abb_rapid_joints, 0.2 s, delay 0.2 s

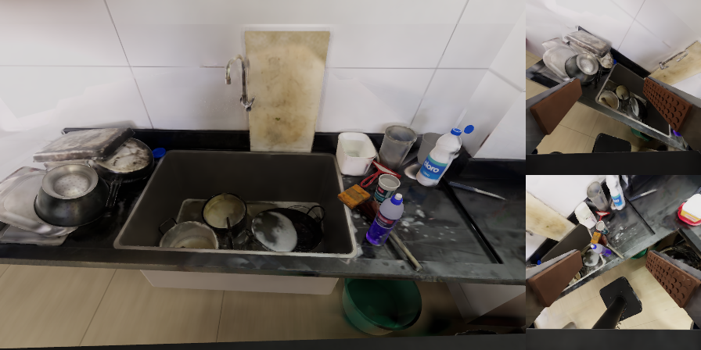R joints 99 -47 -151 -57 -145 -85, 248 -503 475, 56 0 -83, -52 -78 -36, 75. L joints -96 -74 -146 105 -129 152, 328 520 484, 80 -2 -60, 27 -88 40, 75. Torso joints 238. Base. Head 0 45. Camera 19 -1 741, 72 -1 -70, -2 -100 -1
T_ROB_R: MoveAbsJ [98.7,-47.0,-151.1,-57.3,-145.0,-84.6], vmax, fine, tool0;
T_ROB_R: g_MoveTo 75.4;
T_ROB_L: MoveAbsJ [-96.3,-73.8,-146.2,104.9,-128.7,151.7], vmax, fine, tool0;
T_ROB_L: g_MoveTo 75.4;
Set_torso [238.0];
Set_base [0.0,0.0,0.0];
Set_head [0.0,44.8];

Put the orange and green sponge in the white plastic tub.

Set_base [18.1,6.5,0.4];
